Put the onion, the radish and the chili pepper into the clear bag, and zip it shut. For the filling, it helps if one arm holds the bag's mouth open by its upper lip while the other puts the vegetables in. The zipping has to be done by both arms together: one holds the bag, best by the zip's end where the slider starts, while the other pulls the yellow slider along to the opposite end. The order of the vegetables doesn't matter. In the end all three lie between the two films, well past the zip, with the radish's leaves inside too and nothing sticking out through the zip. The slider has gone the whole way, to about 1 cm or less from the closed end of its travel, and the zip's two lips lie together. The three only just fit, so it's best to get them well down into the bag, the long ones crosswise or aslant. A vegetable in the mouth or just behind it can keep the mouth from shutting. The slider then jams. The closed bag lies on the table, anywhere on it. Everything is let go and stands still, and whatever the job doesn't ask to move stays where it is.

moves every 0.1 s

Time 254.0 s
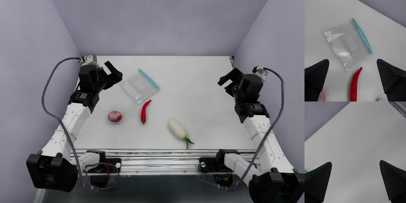C560 R596653366525537589581542460089 L453650375514541590585448510089

R493505493498495498500 L509509508498502504500
R486510485497491496500 L518517517496503508500
R481514478495487494500 L525524524494504511500
R477514475495484493494 L527523529495505514500
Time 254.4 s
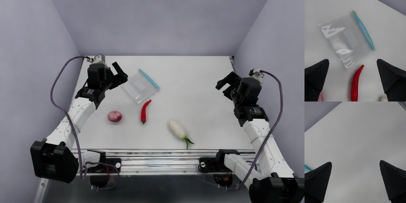C560 R593656362519539590585539465089 L459658379516549586588453510089

R477513475495483492494 L523518530497504515500
R477515476495483492495 L521514531499503516500
R477518475494483492500 L521514531499503516500
R477518475494483492500 L522516531499504517500
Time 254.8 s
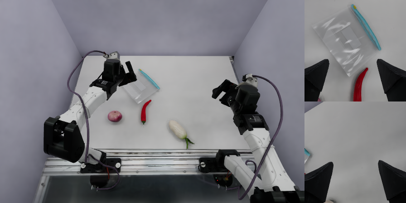C560 R587660355508542590592532477084 L468666387514556582594466507089

R478517475494483492500 L521517530498504516500
R477518475493483492495 L521519529497504516500
R478518474493483491495 L521521528496504517500
R478519474493484492500 L521521527496504517500
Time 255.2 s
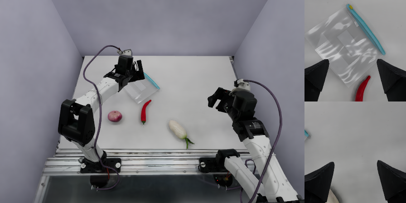C560 R580664348496547588596525491080 L477673396512561578598479502089

R479520474493484492500 L521523526495504517500
R480520473493484492500 L521524525495504517500
R480520474493484491500 L520524525495504517500
R480520474494484491494 L520525524494504518500
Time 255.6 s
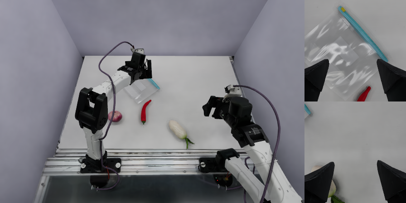C560 R573669340485552584598519506079 L486681405507566574600492497089

R480520474494484491494 L520526523493505518500
R482520474494485492495 L519526522493505518500
R484519474494486491500 L519527521493505519500
R486519475494487491500 L518529520492505519500
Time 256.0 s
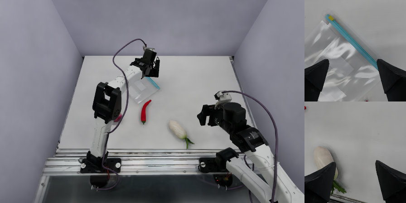C560 R565673332473558577596514524074 L495689414503571571600504492089

R486519476494488490500 L518529519492504519500
R485521474494487490495 L508522509493503515500
R483523471494485489495 L498515498494501512500
R489520477495490491500 L490507490495500510500
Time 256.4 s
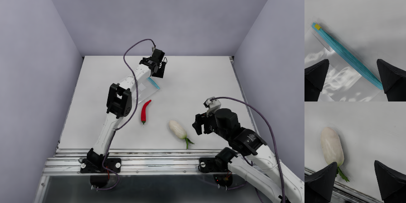C560 R558678322463564568590508542070 L500697419498575566598514487089

R490519479495491491500 L490497494498499507500
R492516482496493492500 L494495498500499505500
R490517482495493492500 L495495499501500504500
R494514487496496494500 L497497500501500503500
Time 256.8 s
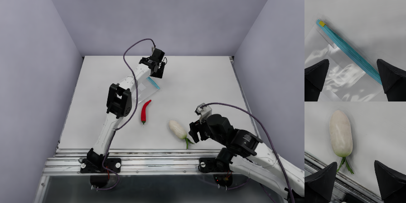C560 R553683316458569559584504554070 L498696418495575566598517487089

R497512490497498494494 L498499499
R498510492498499495494
R497510492498498495500
R497510492498498496500
